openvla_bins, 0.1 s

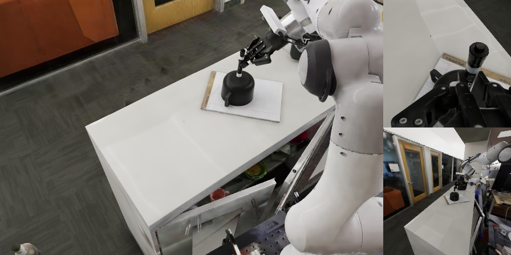R 186 -233 1138, -75 51 41, -20 -77 61, 16. Camera 922, 0 -62 -79

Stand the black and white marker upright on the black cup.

128 129 130 128 128 128 0
